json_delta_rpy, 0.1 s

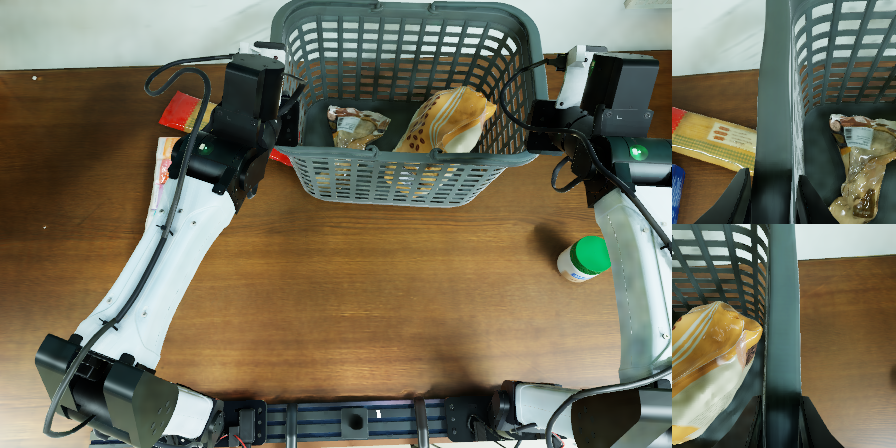R 418 -288 287, 72 -6 -69, -8 -100 1, 19. L 453 125 289, 78 -5 -62, -7 -100 -1, 21. Camera 23 24 894, 36 0 -93, -2 -100 -1

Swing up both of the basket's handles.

{"right": {"position": {"x": 0.1, "y": -0.9, "z": -0.3}, "grip": 0.10}, "left": {"position": {"x": -0.1, "y": 0.3, "z": -0.6}, "rotation": {"roll": -0.2, "pitch": 0.0, "yaw": -0.1}, "grip": 0.08}}
